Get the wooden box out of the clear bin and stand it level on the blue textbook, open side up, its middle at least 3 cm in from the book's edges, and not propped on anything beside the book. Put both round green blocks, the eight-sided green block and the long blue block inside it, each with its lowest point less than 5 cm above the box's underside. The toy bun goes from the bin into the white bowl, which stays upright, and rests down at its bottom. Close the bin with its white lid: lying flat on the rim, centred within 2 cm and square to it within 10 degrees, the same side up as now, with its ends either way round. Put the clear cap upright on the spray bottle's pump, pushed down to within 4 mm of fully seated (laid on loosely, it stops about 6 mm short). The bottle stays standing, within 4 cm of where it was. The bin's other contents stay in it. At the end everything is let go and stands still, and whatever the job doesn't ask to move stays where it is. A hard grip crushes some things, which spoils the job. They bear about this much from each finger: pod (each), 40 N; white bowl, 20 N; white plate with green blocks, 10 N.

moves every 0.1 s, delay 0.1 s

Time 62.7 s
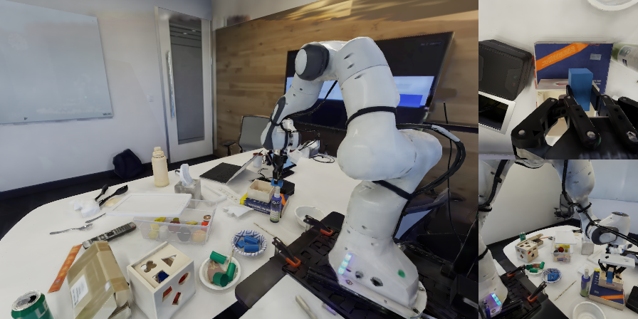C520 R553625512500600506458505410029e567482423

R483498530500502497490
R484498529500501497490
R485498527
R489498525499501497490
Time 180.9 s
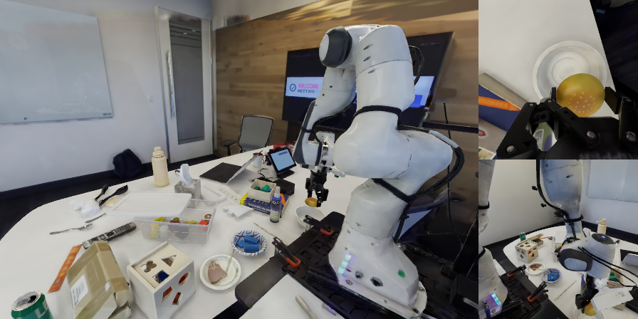C520 R595634472501600500527500404072e585472416

R499500503
hold
hold
hold
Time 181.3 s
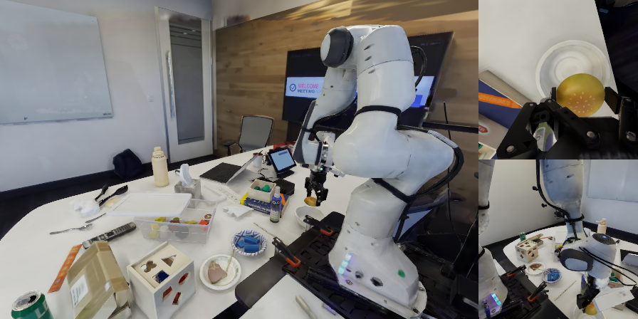C520 R595634473500600500528500404072e585472416

hold
hold
R500514500
R500527500
R500541501
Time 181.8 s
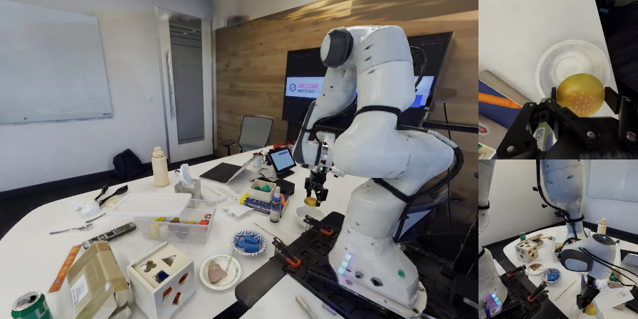C520 R594637472499600501528501404072e586476419

R501548501
R502545502
R502540503
R501533504
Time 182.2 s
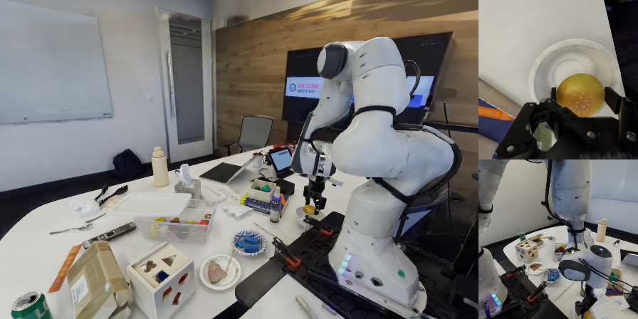C520 R595648472500600500528500404072e587482426

R501527505
R500521504
R500517503
R500513503
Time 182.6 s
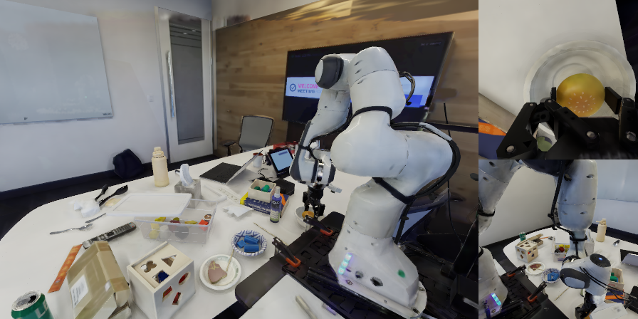C520 R595655472500600500528500404072e589489431

R500511502
R501511502
R501511501
R501510501
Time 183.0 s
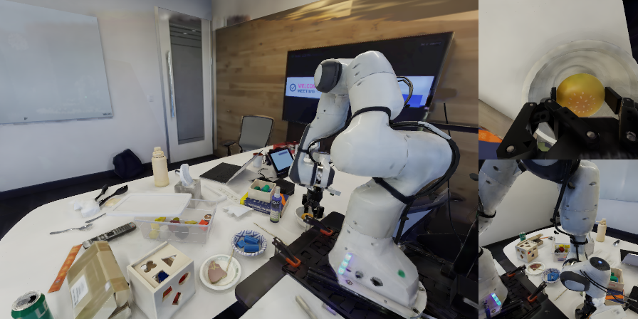C520 R595659472500600500528500404072e589492433

R501507501
R500504501
R500502501
hold
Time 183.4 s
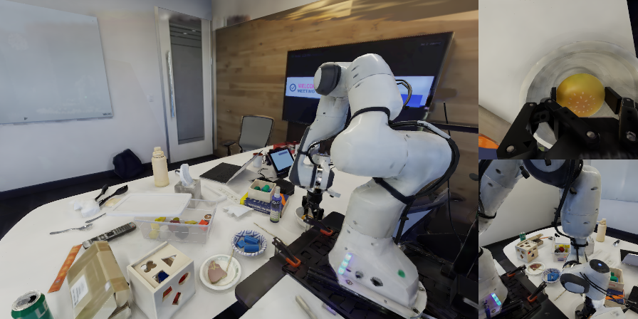C520 R595660472500600500527500404072e589494434

hold
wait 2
R501500500499499500514
R500500500499499500509
R500500500499499500509
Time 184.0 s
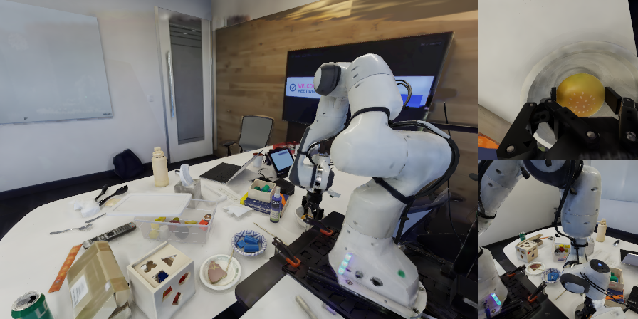C520 R595660473500600500528500404079e589494434

hold
hold
hold
hold
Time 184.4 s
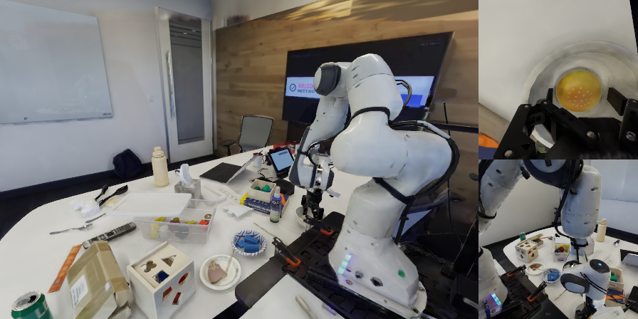C520 R595660473500600500529500404081e589494434

hold
R502500499
R502499499
hold
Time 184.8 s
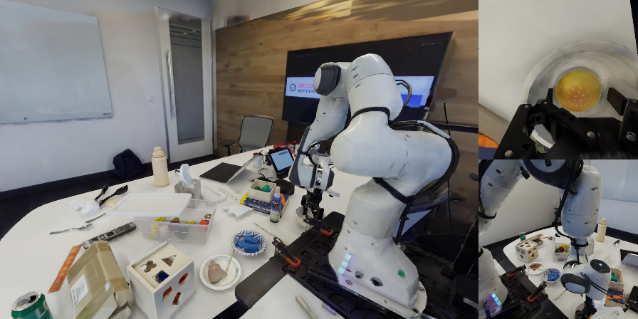C520 R595661473500600499529499404081e590493434

R500484500
R500470500
R498446500
R496425498500502500500
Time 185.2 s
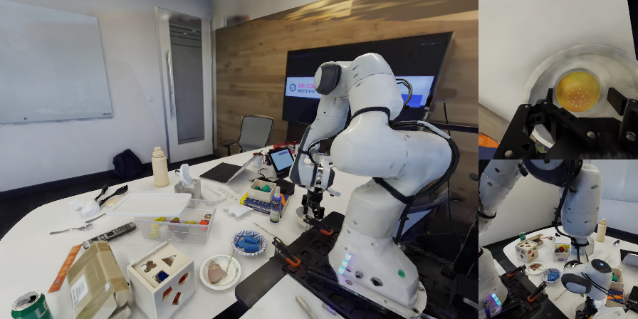C520 R596658474499600499529499404081e589490431

R483413493498506501500
R482429488498506501500
R473430484497508502500
R464434481495511504500
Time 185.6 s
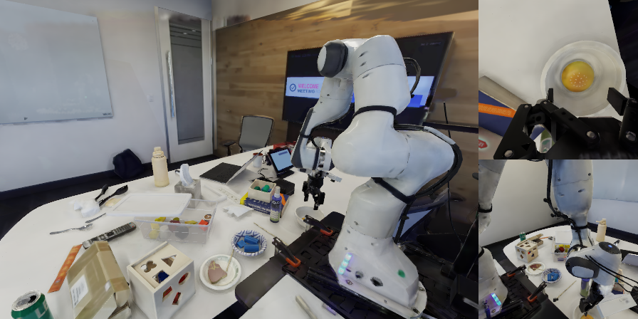C520 R592638476498600497525498403081e586476420

R456431481493515505500
R447429483492518506500
R442429483491520507500
R438435483491522508500
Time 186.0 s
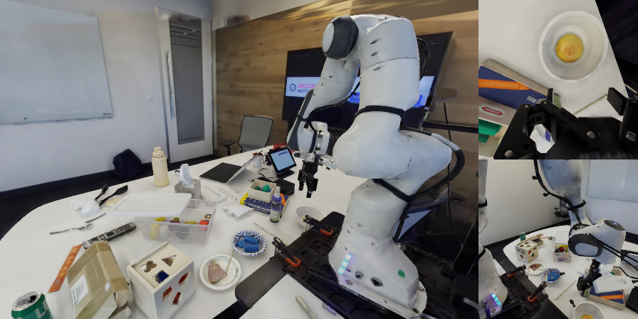C520 R579620473492599489510490401081e583466407

R436442484490524508500
R438454487491523509500
R439464490491522509500
R444472492492520508500
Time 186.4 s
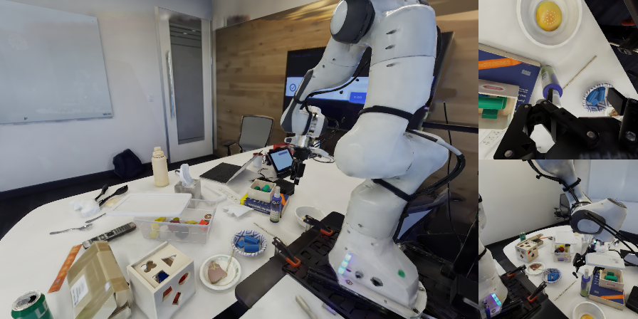C520 R563606469482597482490480403081e582460397

R445479493492519508500
R444482494492519508500
R447484494493518508500
R445486495493519508494
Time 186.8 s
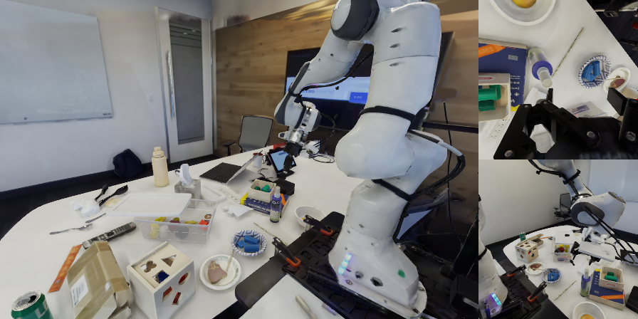C520 R550601467474594477475471408081e581460395

R443488495492519509494
R447490495493518508500
R446494495492518508500
R445498496492519508500
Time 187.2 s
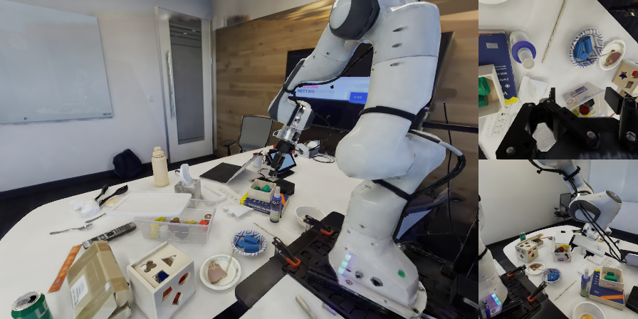C520 R537598466464590476463462415075e579460395

R448500496492518508500
R446504497491518508494
R445507498491519508494
R449509499492518507500
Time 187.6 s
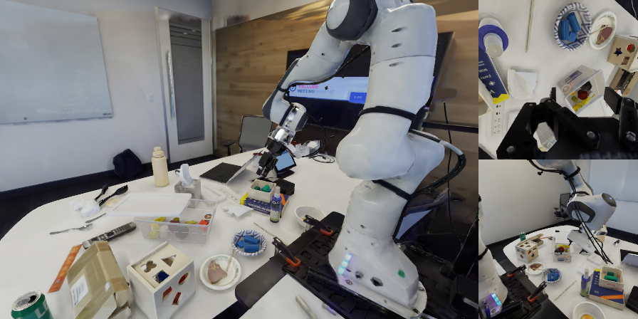C520 R523598463453585475453452426069e576461396

R448512499492518506500
R448514500492519506500
R450515501493518506500
R449517501493519506495
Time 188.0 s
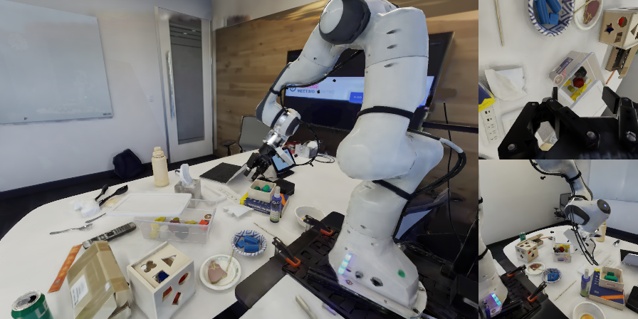C520 R508601462443578476445442440068e572464400

R449519501493520505495
R451519501493519505500
R450520500492519505500
R450520500492519505500
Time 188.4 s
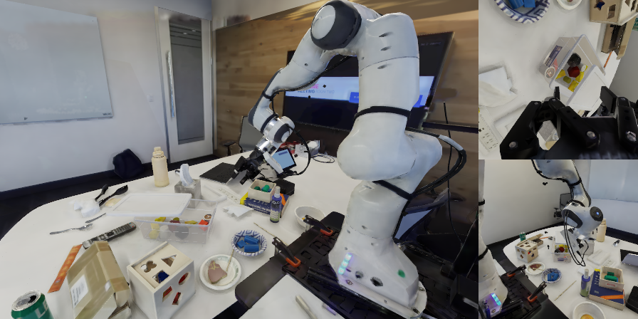C520 R496604461436574479441435453064e569467404

R453520500492519504500
R452521500492519504495
R451521499492520504495
R454521499492519504500
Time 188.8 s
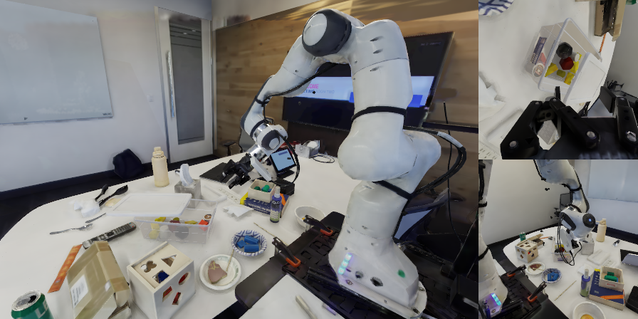C520 R483608460428568484439427468058e564471409

R454522499492519504500
R453523499492519504500
R456523499492518504500
R459523498493517503495
